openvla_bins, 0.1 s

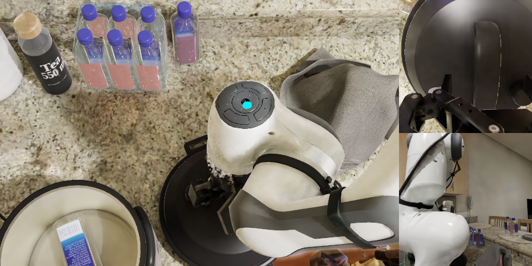R 56 112 870, 1 43 90, -92 36 -16, 88. Camera 967, 0 -42 -91

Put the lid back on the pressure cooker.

128 128 128 128 128 128 139
